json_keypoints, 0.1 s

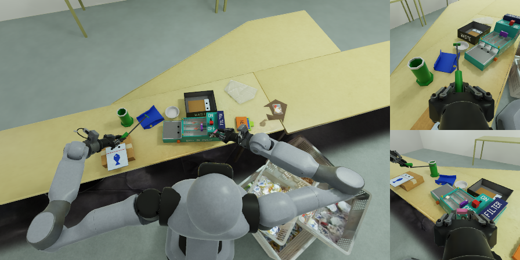R 449 -43 199, 48 65 -58, 80 -60 -1, 30. L 395 490 168, 60 -41 -69, -57 -82 0, 20. Camera -95 41 1249, 46 3 -89, 6 -100 0
{"right": {"points": [391.0, -121.0, 269.3, 428.7, -27.7, 199.5, 468.6, -57.4, 199.0]}, "left": {"points": [323.8, 539.5, 251.2, 383.9, 473.8, 168.3, 406.7, 506.7, 168.4]}}

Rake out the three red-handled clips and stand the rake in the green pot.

{"right": {"points": [391.1, -121.0, 269.4, 440.6, -36.5, 199.4, 456.7, -48.4, 199.2]}, "left": {"points": [378.3, 520.5, 243.0, 424.3, 448.3, 158.3, 439.9, 460.8, 158.5]}}
